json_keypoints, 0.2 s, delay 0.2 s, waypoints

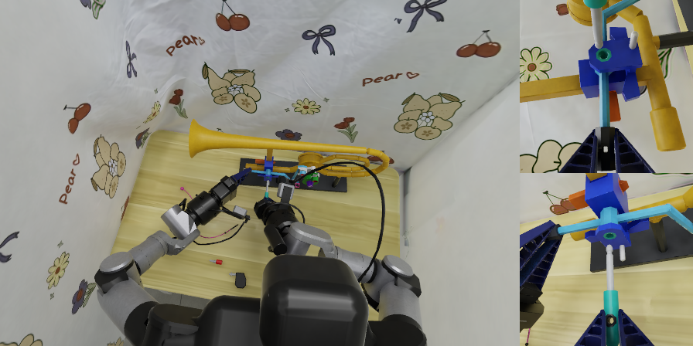R 434 48 179, 74 27 -62, 1 -92 -38, 12. L 526 115 181, 70 -71 -5, 3 10 -99, 15. Camera 20 56 1292, 41 2 -91, 7 -100 1
{"right": {"points": [346.2, 16.1, 253.3, 434.2, 62.8, 184.7, 434.6, 33.6, 172.5]}, "left": {"points": [441.1, 199.7, 186.7, 526.1, 116.3, 163.6, 524.9, 112.8, 198.4]}}

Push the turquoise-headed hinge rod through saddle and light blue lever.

{"right": {"points": [354.6, 16.5, 256.0, 440.4, 57.9, 182.4, 440.4, 39.4, 174.8]}, "left": {"points": [441.0, 199.2, 186.3, 525.9, 115.2, 171.2, 525.1, 113.2, 191.0]}}
